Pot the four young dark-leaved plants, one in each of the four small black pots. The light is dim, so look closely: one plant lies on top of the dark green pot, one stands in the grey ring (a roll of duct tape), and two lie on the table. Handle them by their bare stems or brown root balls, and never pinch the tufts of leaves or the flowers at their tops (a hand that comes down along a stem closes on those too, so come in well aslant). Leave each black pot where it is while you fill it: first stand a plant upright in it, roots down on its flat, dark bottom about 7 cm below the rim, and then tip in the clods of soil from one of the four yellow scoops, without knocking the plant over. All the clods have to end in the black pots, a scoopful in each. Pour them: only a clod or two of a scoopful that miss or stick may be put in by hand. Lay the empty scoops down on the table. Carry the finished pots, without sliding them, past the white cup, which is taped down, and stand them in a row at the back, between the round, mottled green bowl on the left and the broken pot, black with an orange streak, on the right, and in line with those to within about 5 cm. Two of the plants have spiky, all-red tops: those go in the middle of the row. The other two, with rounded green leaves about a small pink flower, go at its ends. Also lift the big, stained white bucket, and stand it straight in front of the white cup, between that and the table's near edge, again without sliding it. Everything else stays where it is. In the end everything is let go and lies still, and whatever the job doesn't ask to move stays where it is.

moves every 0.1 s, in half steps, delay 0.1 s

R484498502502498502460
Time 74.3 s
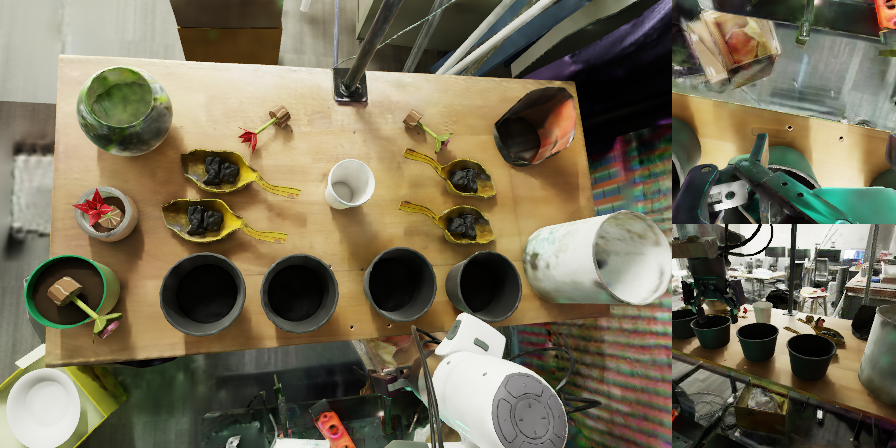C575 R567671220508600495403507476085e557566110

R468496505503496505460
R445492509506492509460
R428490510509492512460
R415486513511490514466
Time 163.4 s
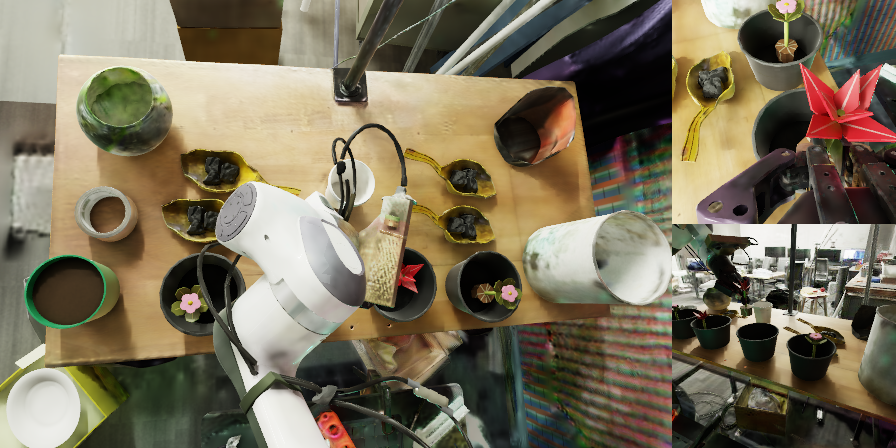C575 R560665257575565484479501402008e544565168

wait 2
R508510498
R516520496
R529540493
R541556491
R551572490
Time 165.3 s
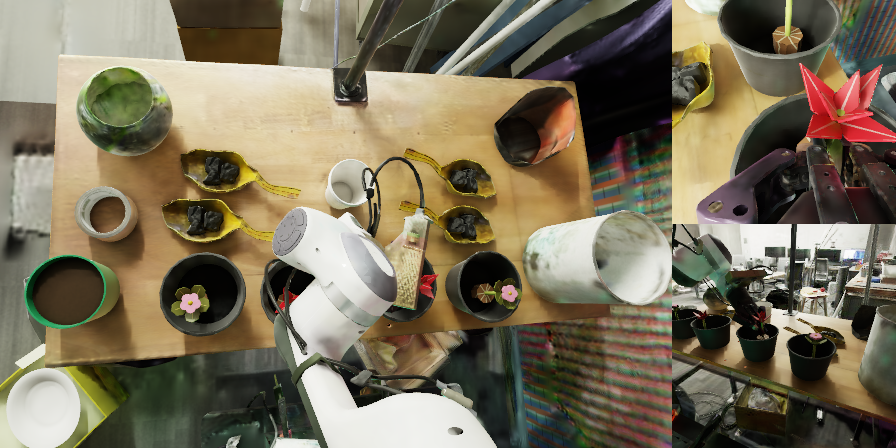C575 R578688254576563482479498402008e545568176

R503530497505500505493
R503532495505500505493
R503532495507500505492
R503526495507500503493
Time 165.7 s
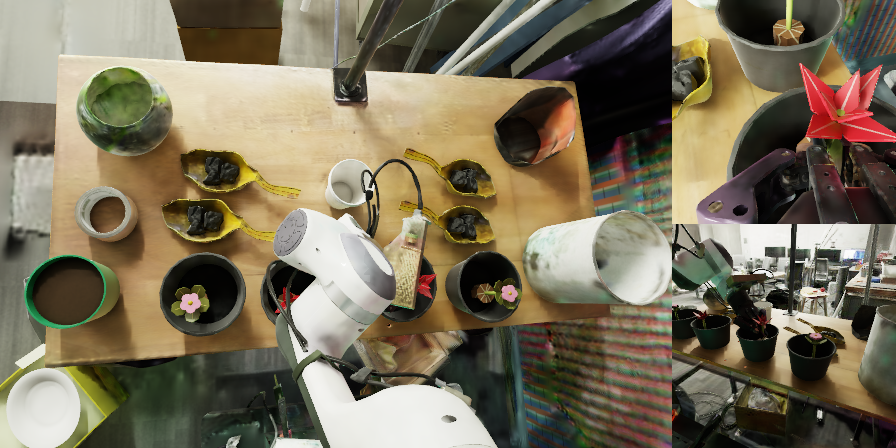C575 R578691255576563482479498402008e544569178

R501520496507500503492
R501516496507500503493
R501512496507500505493
R501510496507500505493
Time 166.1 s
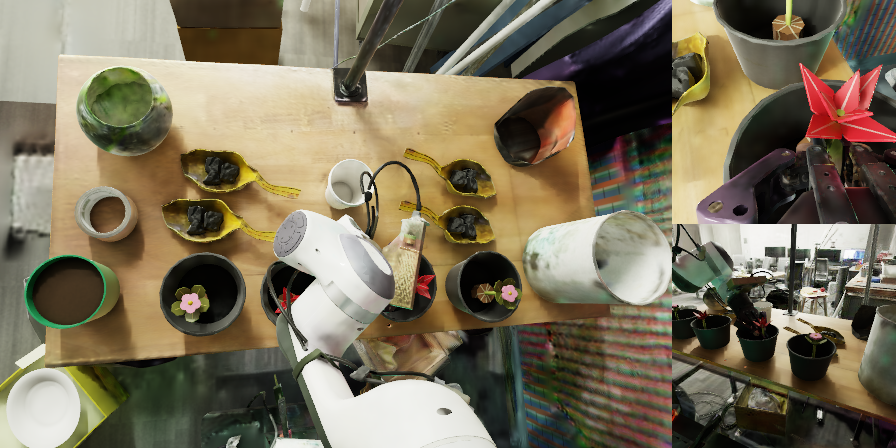C575 R579692254576562482479498402008e544570179

R501510496507500505493
R501508494
R501504494
R499500494
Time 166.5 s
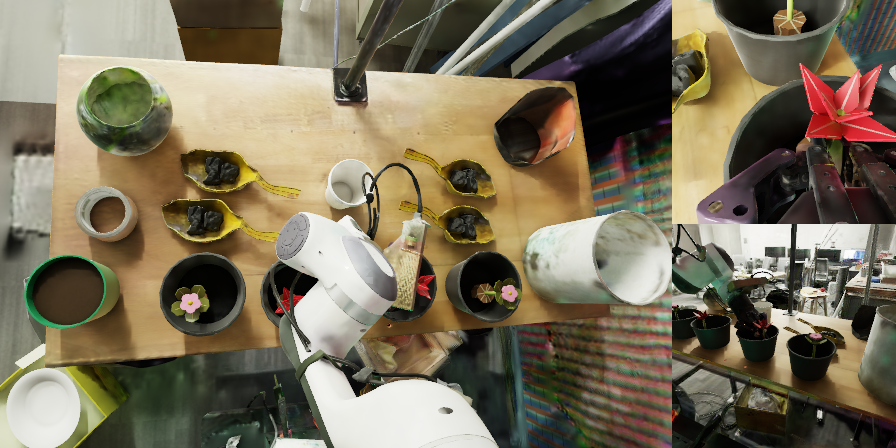C575 R579694255575564483478500402008e544570179

R499500494
R497500495
R497500497
R497500497
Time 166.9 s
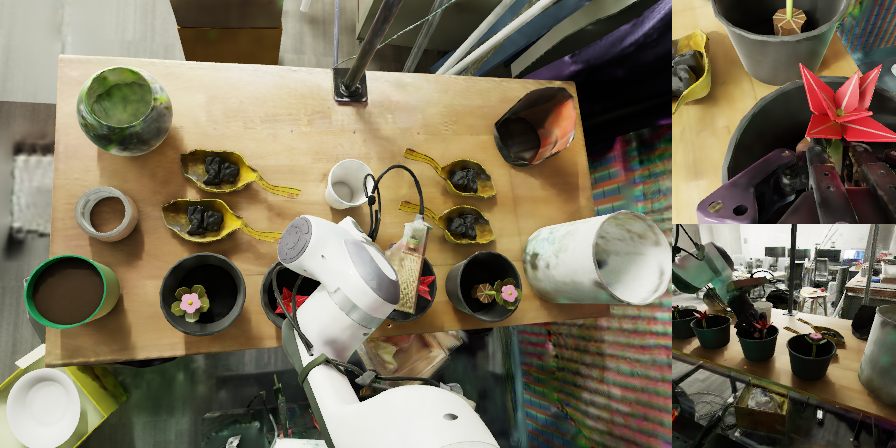C575 R579694254575565484479501402008e545569178

hold
hold
R498500498498500498514
R498500498498500498512
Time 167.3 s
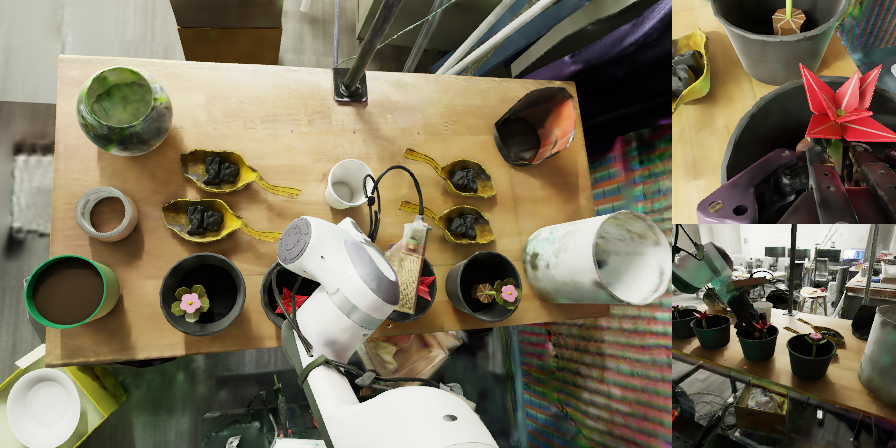C575 R579694254575565484479501402008e545569178

R498500498498500498511
hold
R501496504
R503496503
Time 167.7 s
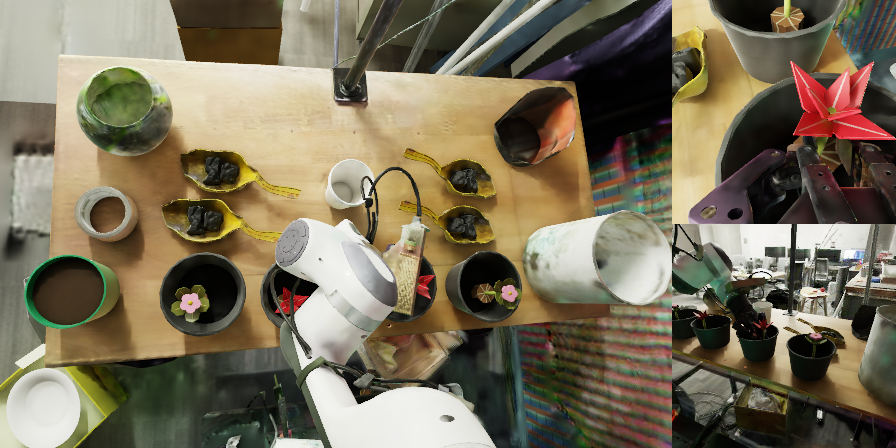C575 R579694253575564484479500402019e544569178

R503496503
R503496503
R503496503
R501498504
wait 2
R489492505
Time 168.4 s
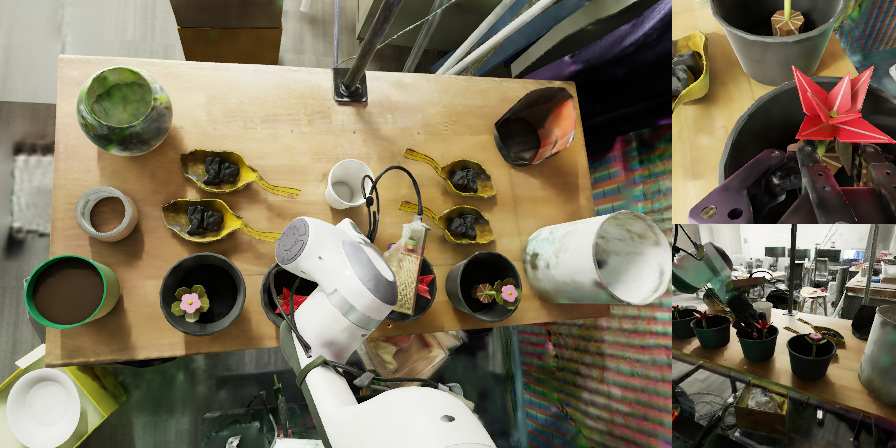C575 R579693254575564484479500402019e544569177

R479484505
R457468510
R439456512
R430446518499498504500
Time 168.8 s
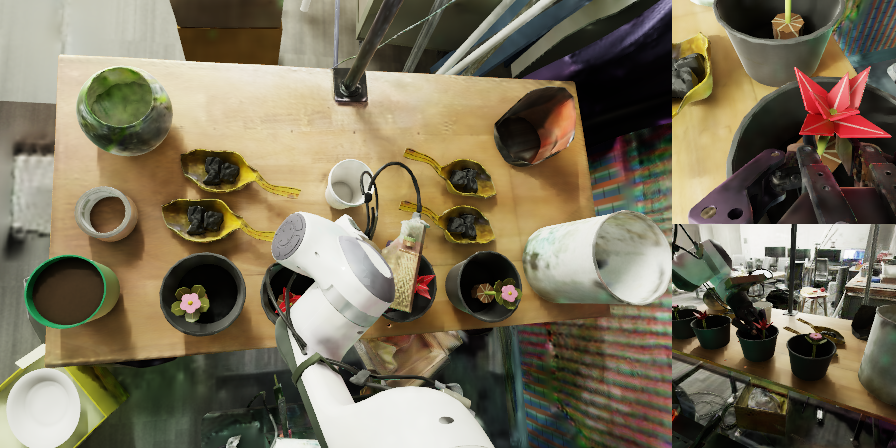C575 R576691255575564483478501402019e544569177

R429440522500498508500
R448444541503498520500
R466450557505498532500
R485458571507500539500
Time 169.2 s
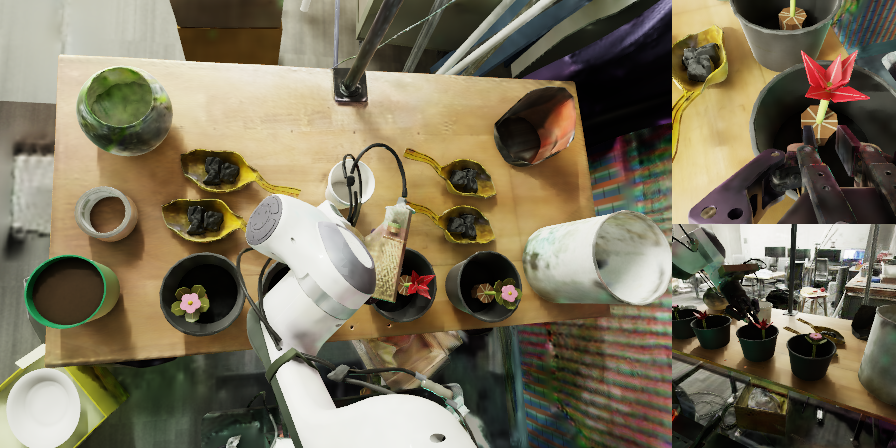C575 R567684260572567484478501402019e543569176

R498466582511500547500
R512480590514498550500
R521488592514498552500
R532498587514498552500
